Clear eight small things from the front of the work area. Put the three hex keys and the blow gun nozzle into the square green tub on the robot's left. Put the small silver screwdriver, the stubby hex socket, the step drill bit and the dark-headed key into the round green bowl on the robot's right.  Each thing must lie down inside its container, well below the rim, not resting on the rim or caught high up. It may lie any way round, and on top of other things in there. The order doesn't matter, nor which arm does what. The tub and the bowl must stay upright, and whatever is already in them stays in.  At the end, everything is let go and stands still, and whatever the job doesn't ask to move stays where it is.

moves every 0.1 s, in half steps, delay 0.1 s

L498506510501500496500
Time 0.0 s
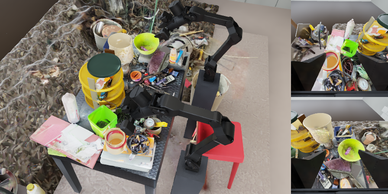C551 R514719547425562523528499596086 L470720398425563521527500596086

L496522537505502487500
L496546576508504473500
L503568613508504462500
L518588640505502455500
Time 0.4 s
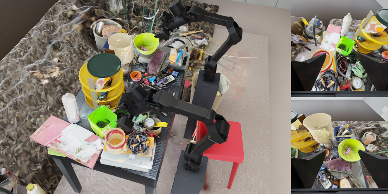C551 R514719547425562523528499596086 L470727409434571525529493596086

L539602657500500451500
L562614664492500450500
L584618658483498455500
L602618641479496462500
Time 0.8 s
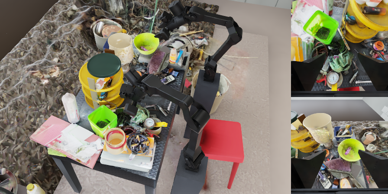C551 R514719547425562523528499596086 L479748440462589523525487596086

L609610616475496471500
L602594590476496480500
L585574561481498488500
L551544533490498494500
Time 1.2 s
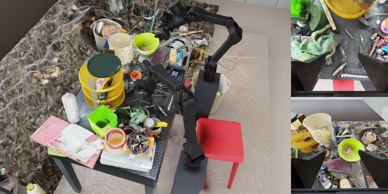C551 R514719547425562523528499596086 L500769462479597506521498598086

L519518512
hold
hold
hold
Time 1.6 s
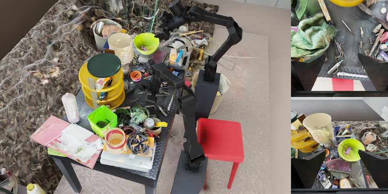C551 R514719547425562523528499596086 L505773465480598503521501598086

hold
L498508499498492499460
L498516499499486497460
L499520497500482496460
L499520497500482496477
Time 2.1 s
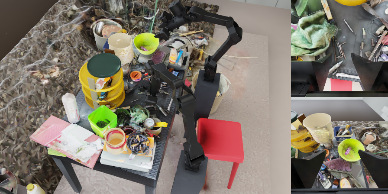C551 R514719547425562523528499596086 L504774464481598501515502599039

L498520499501482496500
L498520499501482498500
L499520497499482497500
L501522498500482496500
